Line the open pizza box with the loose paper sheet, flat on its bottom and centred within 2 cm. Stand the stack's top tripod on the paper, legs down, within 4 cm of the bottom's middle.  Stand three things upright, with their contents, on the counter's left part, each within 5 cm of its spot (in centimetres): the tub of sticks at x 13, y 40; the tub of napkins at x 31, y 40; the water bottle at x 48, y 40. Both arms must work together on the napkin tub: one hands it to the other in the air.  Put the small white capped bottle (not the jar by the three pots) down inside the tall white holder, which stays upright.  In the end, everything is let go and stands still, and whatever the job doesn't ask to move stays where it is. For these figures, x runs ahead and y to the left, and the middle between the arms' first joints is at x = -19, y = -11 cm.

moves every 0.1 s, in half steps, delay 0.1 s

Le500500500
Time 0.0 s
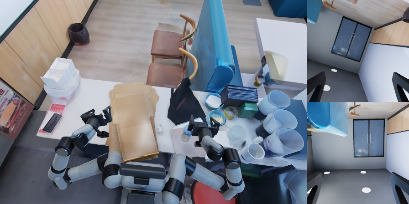C560 R562685337510532594401498511089e595733263 L436688352513537592406534499089e386737277

L498498502500500498500e500500502
L496498506498502494500e500500504
L497498510495504490500e498502508
L499494512495506486500e499502510
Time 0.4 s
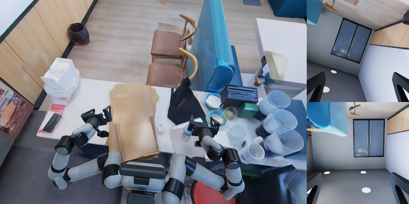C560 R562685337510532594401498511089e595733263 L436690354515540591407536499089e386737278

L497490512495506482500e499502510
L495490514493506478500e499504512
L497490516493508476500e499506514
L497490520493510474500e499506516
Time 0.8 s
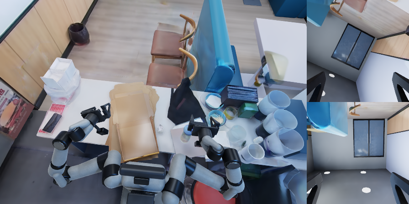C560 R562685337510532594401498511089e595733263 L436689357524542587413549501089e386737280

L497488522490510470500e499506518
L497486524490512468500e499506520
L501484524490514466500e501506522
L501486526488514465500e501506524
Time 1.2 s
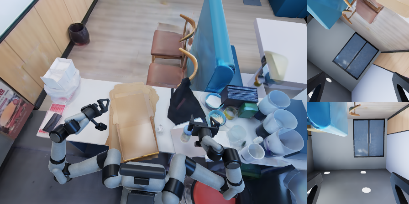C560 R562685337510532594401498511089e595733263 L436689363541543580425566502089e386738284

L504484528486514463500e501506526
L506482530486514463500e502506530
L508482532486516461500e504504532
L512480531486518459500e504504532
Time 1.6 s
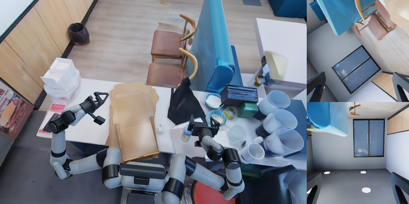C560 R562685337510532594401498511089e595733263 L438688370560540570445583500089e386739290

L514482533482518459500e506504536
L520482535482520459500e506502538
L526480535482520459500e508500540
L530482536478520461500e510498540
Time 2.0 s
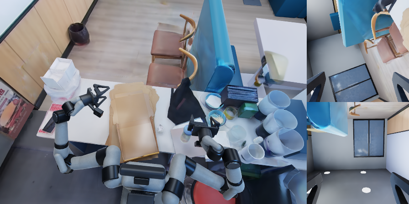C560 R562685337510532594401498511089e595733263 L443688378578529555471595491089e387740297

L536484534476522463500e512496541
L544484534476522463500e512496541
L550486533476522463500e514496541
L558490531472522467500e516492541
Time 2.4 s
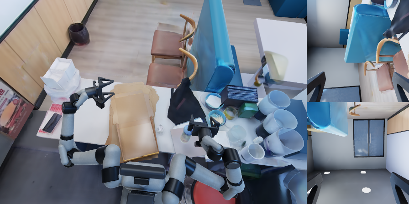C560 R562685337510532594401498511089e595733263 L452688386591517537493596475089e390740305

L566494528470522470500e518490543
L573496524470524472500e520488543
L579500520469524476500e522486543
L585504517469522480500e522482541
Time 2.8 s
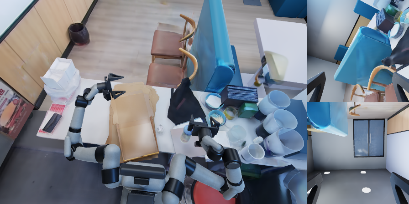C560 R562685337510532594401498511089e595733263 L467691391598505519505587451089e393738312

L593506509469522484500e524480539
L598514503467522488500e524478537
L600520495466522492500e526478535
L601526486468522496500e526476533
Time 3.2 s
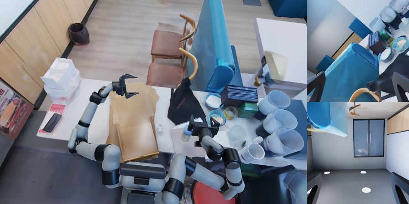C560 R562685337510532594401498511089e595733263 L487697392600499503503571430089e398735320

L601530480468520498500e528476531
L601536474468518502500e528474529
L596542467470518506500e525472527
L592548461470516510500e525472523
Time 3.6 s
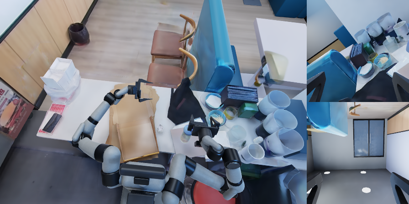C560 R562685337510532594401498511089e595733263 L507707387599499489491552415089e403730325

L586554455473516512500e525472521
L577558452475514513500e525472519
L569560452477512517500e525472517
L561560451479512517500e523474515
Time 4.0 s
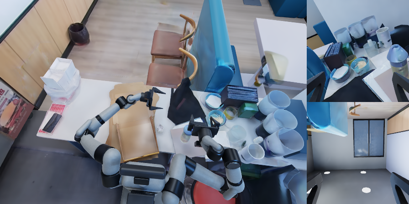C560 R562685337510532594401498511089e595733263 L523721377598506479478532408089e408726329

L553562449481510517500e523474513
L543564450481508519500e521476511
L535562452483508521500e519476509
L528558456487508519500e519476509
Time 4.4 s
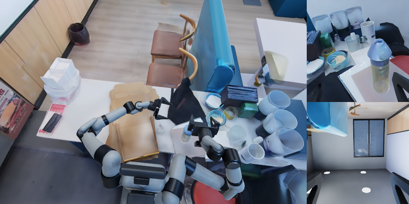C560 R562685337510532594401498511089e595733263 L532735366594515470468514406089e411722331

L522554461489506517500e516478507
L516550465491504517500e514482505
L510542469493504514500e512484503
L507536474493504512500e510486503
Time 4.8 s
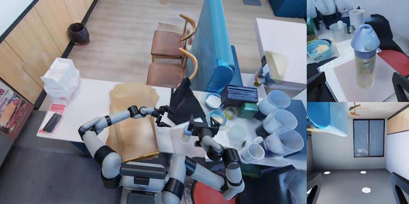C560 R562685337510532594401498511089e595733263 L536747357591523465463503407089e414718332

L505530482495502510500e508488504
L503520490498500508500e506490502
L502510494e504492502
Le502494502
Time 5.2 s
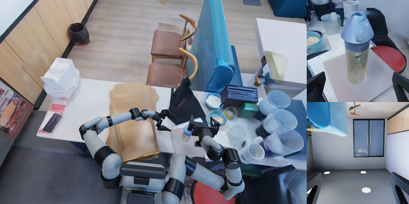C560 R562685337510532594401498511089e595733263 L536751355589527464463499407089e415717332

hold
L502496502
hold
hold
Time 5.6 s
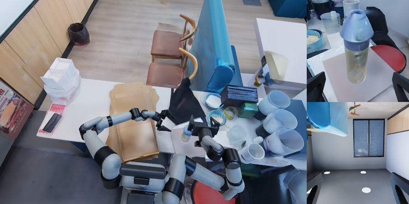C560 R562685337510532594401498511089e595733263 L536751354589527464463499407089e415717332

hold
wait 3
L512508495
L522514491
L539524482
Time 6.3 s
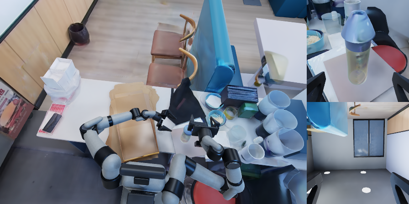C560 R562685337510532594401498511089e595733263 L538752354589527464463499407089e417718333

L551532481
L559538475
L559536473
L535520482
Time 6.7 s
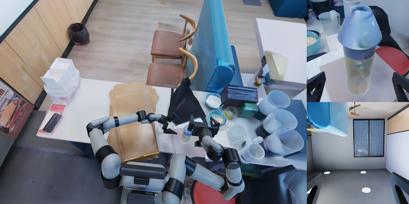C560 R562685337510532594401498511089e595733263 L549758350589527464463499407089e424722336

L531516486
L533516488
L539518482
L523512483
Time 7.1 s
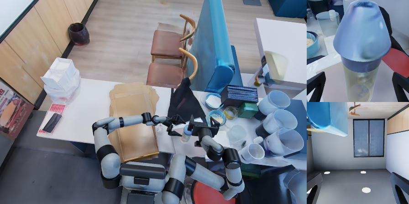C560 R562685337510532594401498511089e595733263 L556760347589527464463499407089e429725338

L518510493
L518512495
L518512491
L515510487
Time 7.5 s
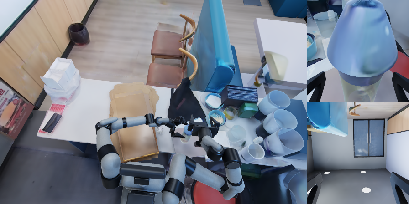C560 R562685337510532594401498511089e595733263 L559761346589527464463499407089e433727339

L514510493
L514510495
L512510493
L512510493
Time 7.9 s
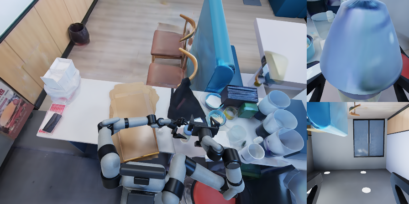C560 R562685337510532594401498511089e595733263 L562762345589527464463499407089e435728340

L506508496
L502506498
L498506500
L498506500
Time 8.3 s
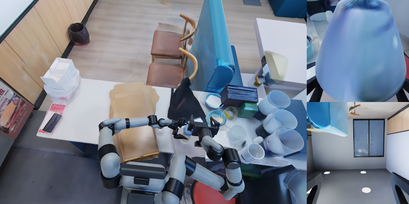C560 R562685337510532594401498511089e595733263 L563762345589527464463499407089e436729340

L498504500
hold
hold
hold
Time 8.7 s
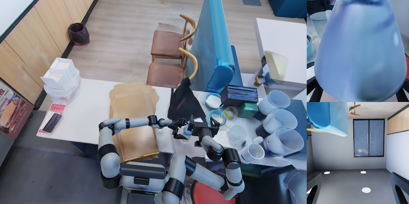C560 R562685337510532594401498511089e595733263 L563763345589527464463499407089e436729340

L500500498498498500460
L500500498498498500460
L500498498500500500460
L502498496500502500460
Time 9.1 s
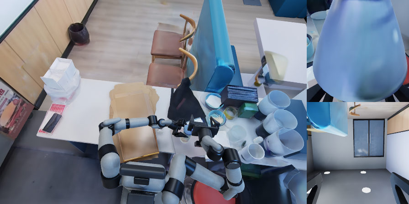C560 R562685337510532594401498511089e595733263 L563763345589527465464499407060e436729340

L502498496500500500460
L500498500500500500460
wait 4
L500486498
L500470498
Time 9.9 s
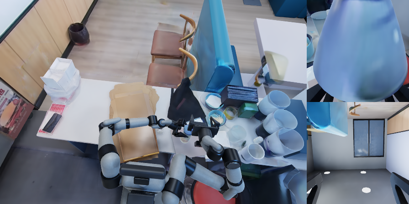C560 R562685337510532594401498511089e595733263 L563763344589528464463499407059e435728340

L500444498
L502426502
L493398516502496494490
L481386523504492494490
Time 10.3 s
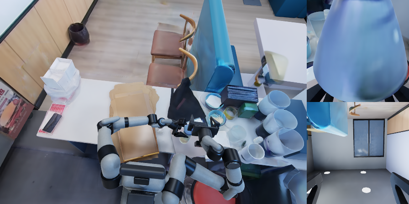C560 R562685337510532594401498511089e595733263 L562754343589529463463496407059e433723340

L462414530504486496490
L448446545504480498490
L444466547502480500490
L444466545502480498490
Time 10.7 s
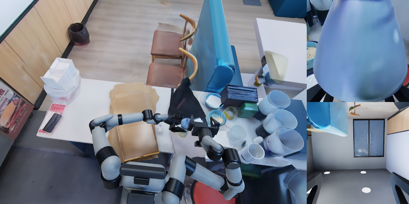C560 R562685337510532594401498511089e595733263 L552744349592529473473496404059e424716337

L444460545504478496490
L440466543502478496490
L438468547504480496490
L437472552504478496490
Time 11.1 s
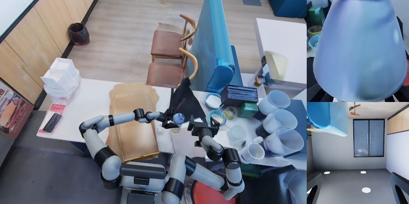C560 R562685337510532594401498511089e595733263 L541741356594530485485495401059e414711331

L439474549504478496490
L440476545504480496490
L440478545504480496490
L438480545504478494490
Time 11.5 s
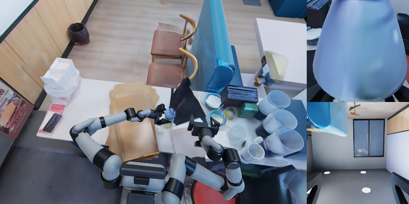C560 R562685337510532594401498511089e595733263 L529740364595530498499496400059e406707324

L438484545504480496490
L438488545504480496490
L438488543504480496490
L438486543504478496490
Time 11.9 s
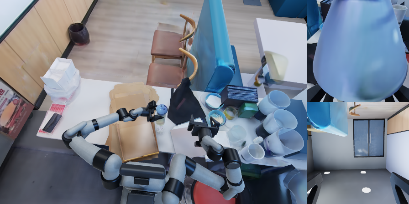C560 R562685337510532594401498511089e595733263 L516740372595530511512496401059e400704317

L436488546504478496490
L436490544504478496490
L438492543502478498490
L436492544502478498490
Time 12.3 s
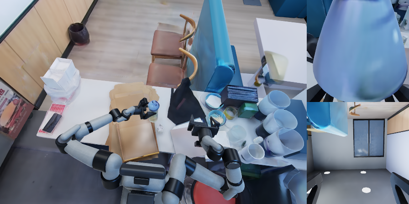C560 R562685337510532594401498511089e595733263 L504741379592530524526496404059e396702311

L436490546504478496490
L433492548504476496490
L431496550504476498490
L431494550504476498490
